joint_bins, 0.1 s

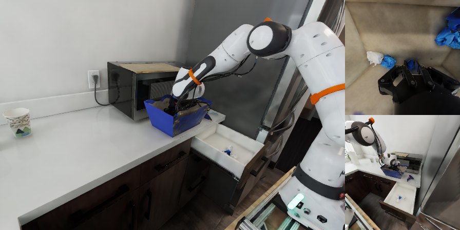R joints 2 44 3 -98 0 157 -9, 721 73 19, 23 5 -97, -21 98 0, 35. Camera -27 661 496, 70 -57 -43, -58 -80 13

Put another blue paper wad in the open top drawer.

128 128 128 127 128 129 128 0
